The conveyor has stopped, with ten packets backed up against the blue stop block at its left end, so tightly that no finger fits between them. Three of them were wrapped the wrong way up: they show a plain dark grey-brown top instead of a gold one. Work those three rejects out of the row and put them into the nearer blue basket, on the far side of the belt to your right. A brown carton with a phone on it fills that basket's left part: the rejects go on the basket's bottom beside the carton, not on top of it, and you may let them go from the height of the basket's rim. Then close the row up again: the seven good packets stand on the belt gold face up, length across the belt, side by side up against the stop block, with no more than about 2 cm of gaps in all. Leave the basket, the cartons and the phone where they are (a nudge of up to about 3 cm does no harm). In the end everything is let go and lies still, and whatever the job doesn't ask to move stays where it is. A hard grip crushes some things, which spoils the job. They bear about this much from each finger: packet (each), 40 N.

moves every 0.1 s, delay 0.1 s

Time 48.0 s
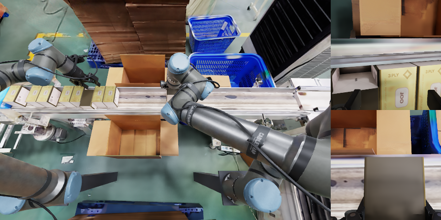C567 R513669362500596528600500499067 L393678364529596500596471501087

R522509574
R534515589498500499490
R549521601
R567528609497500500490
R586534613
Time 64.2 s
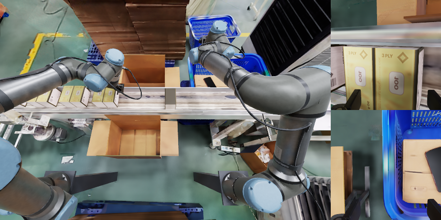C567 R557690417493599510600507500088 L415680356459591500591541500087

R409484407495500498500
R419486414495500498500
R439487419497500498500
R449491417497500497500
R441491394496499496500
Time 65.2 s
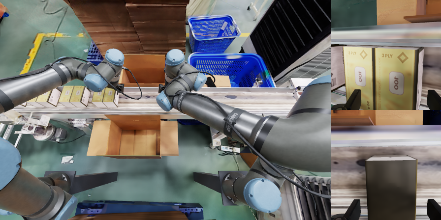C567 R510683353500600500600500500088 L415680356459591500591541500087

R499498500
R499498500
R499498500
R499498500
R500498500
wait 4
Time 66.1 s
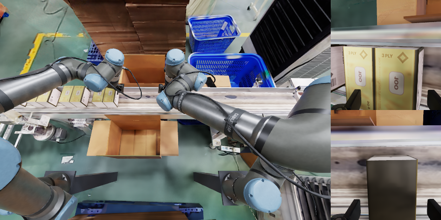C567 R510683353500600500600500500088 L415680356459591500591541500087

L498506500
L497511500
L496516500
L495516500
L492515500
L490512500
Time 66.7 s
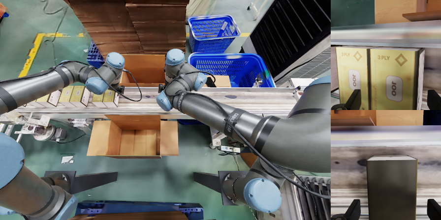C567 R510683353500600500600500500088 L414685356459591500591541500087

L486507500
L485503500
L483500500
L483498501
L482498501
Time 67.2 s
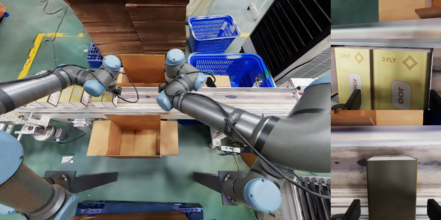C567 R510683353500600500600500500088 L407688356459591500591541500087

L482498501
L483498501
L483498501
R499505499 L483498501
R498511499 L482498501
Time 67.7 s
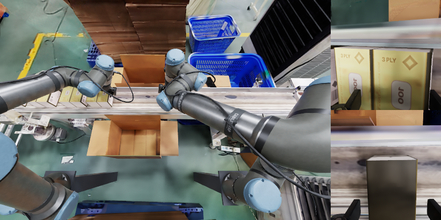C567 R510683353500600500600500500088 L400688356459591500591541500087

R498515499500499500500 L482498501
R499517499 L482498501
R499517499 L483498500
R499517499 L483498500
R499514500 L483498500
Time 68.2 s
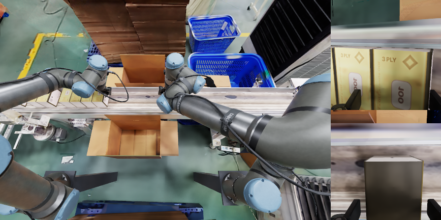C567 R510688353500600500600500501088 L393688356459591500591541500087

R500509500 L482499501
R500506500500500500460 L482499501
R500505499500500500460 L482498501
R500504500500500500460 L482498501
R500503500500500499475 L483498501
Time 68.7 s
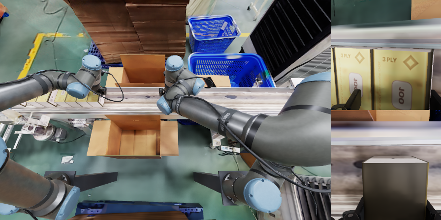C567 R510691353500600500600500501069 L386688356459591500591541500087

R500501500500500499478 L483498500
R500499500500500499478 L483498500
R500493500500500500478 L482498500
R499488500 L482498501
R499483501 L482498501
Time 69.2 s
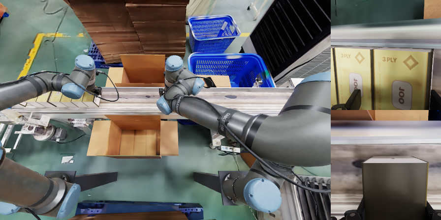C567 R510690353500600500600500501068 L379688356459591500591541500087

R498482501 L482498501
R499482501 L482499500
R499482501 L482498500
R500483502 L483498500
R500484503 L483498501
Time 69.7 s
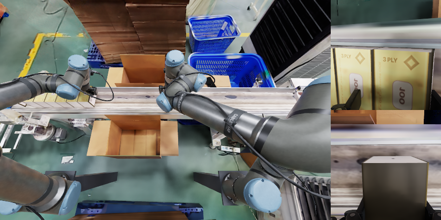C567 R510683353500600500600500501068 L371688356460591500591540500087

R501484504 L482498501
R501484504 L482498501
R501483504 L482498500
R501484504 L483499500
R501484504 L482499500
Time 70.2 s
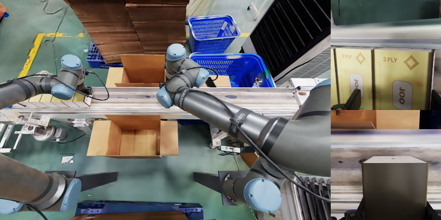C567 R511675354500600500600500501068 L363688356460591500591540500087

R501484504 L482498501
R501484503 L485498500
R501484503 L489498500
R501489503 L494498500
R501489503 L501495501
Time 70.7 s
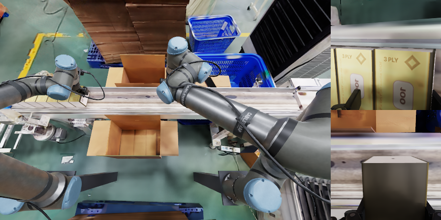C567 R511670355500600500600500501068 L358688356460591500591540500087

R501488503 L507492501
R501484504 L507487501
R501483504 L503484501
R501483504 L500482501
R501483504 L501482501
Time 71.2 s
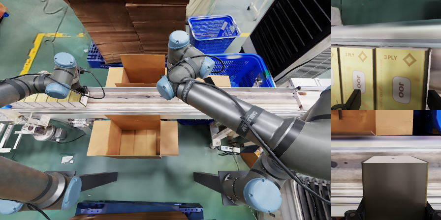C567 R512663357500600500600500501068 L360684356459591500591541500087

R502484504 L501482501
R502484504 L501482501
R501489502 L500487501
R499494502 L500493501
L500497500
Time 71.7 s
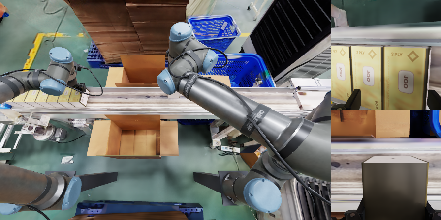C567 R513658358500600500600500501068 L360678356459591500591541500087

L500498500
L500498500
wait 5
R504503507
R516510526
R536521554
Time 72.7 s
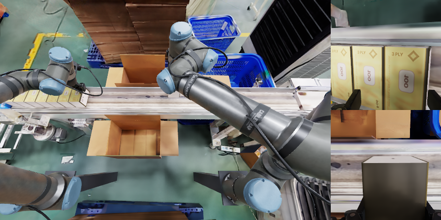C567 R514659361500600500600500501068 L360678356459591500591541500087

R560534581
R587546599
R616558608
R584541570
R600549566
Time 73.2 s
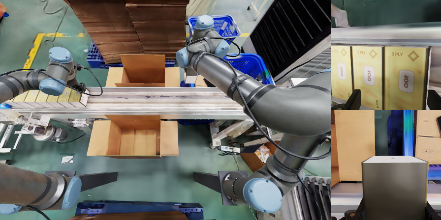C567 R547676397500600500600500501068 L360678356459591500591541500087

R626559564
R616553558
R625557542
R640564532
R628558527
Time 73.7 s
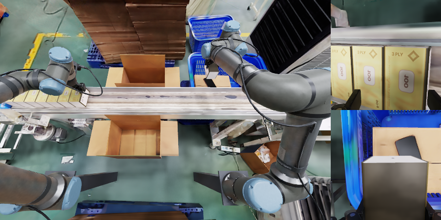C567 R596699421500600500600500501068 L360678356459591500591541500087

R621556510
R621556499
R610550498
R589543490
R571535489
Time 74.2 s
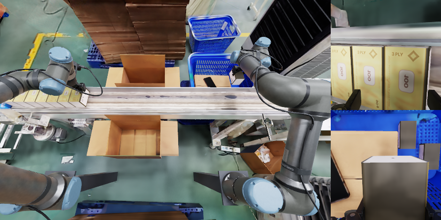C567 R651724425500600500600500501068 L360678356459591500591541500087

R574536487
R533517492
R508504498
hold
hold
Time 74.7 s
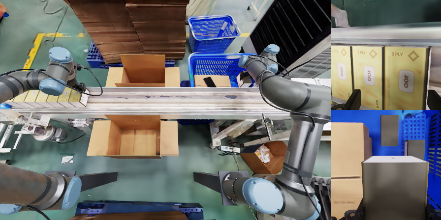C567 R670733422500600500600500501068 L360678356459591500591541500087

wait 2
R500500500500501500520 L500496499
R500499500500501500520 L501492498
R500499500500500500520 L501489497
R500499500500500500512 L502489496
R500497500 L501490496
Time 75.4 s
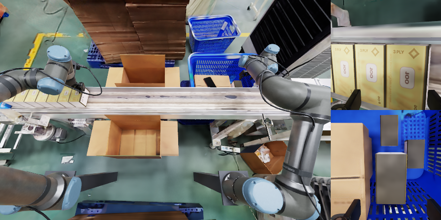C567 R670733422500600500600500500087 L360675355459591500591541500087

R500495500 L502490496
R500490500 L501490497
R500485500 L501489496
R500482500 L501489496
R500482500 L501489496
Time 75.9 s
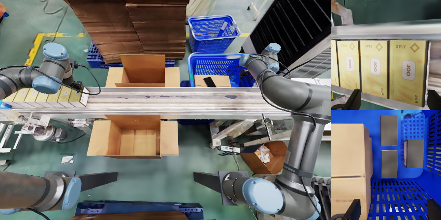C567 R670729422500600500600500500087 L361670353459591500591541500087

R500482500 L502489497
R500482500 L501489497
R500481501 L501489496
R501481501 L501490496
R501481501 L501490496
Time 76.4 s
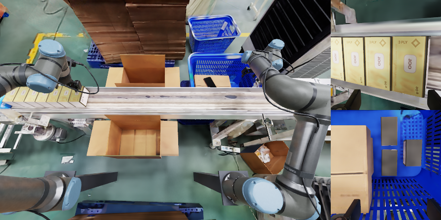C567 R670723422500600500600500500087 L361665351459591500591541500087

R501481501 L502490497
R500481501 L501489496
R500481501 L502489496
R501481501 L501489496
R501481501 L502489497
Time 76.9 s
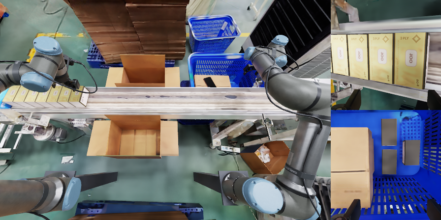C567 R670717422500600500600500500087 L362661350459591500591541500087

R501481501 L501489497
R500481501 L501489496
R500486501 L501494497
R501492501 L501497499
R501497500
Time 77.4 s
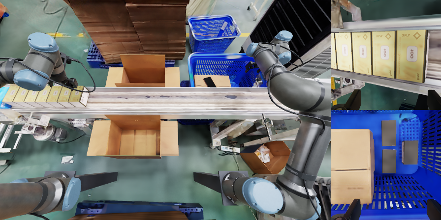C567 R670710422500600500600500500087 L363656348459591500591541500087

R500497500
R500498500
R500498500
hold
hold
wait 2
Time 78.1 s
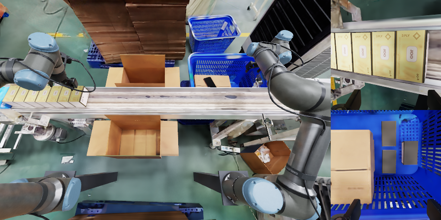C567 R670710422500600500600500500087 L363656349459591500591541500087

hold
hold
hold
hold
hold
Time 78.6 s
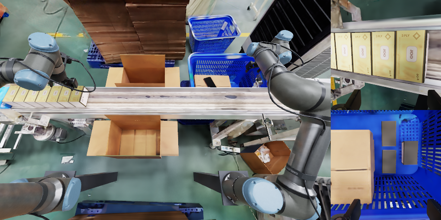C567 R670710422500600500600500500087 L363656349459591500591541500087

hold
hold
hold
hold
hold
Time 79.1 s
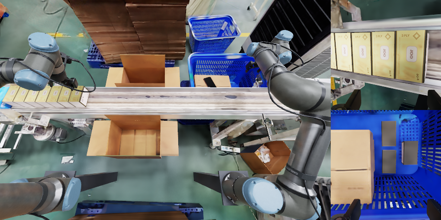C567 R670710422500600500600500500087 L363656349459591500591541500087

done
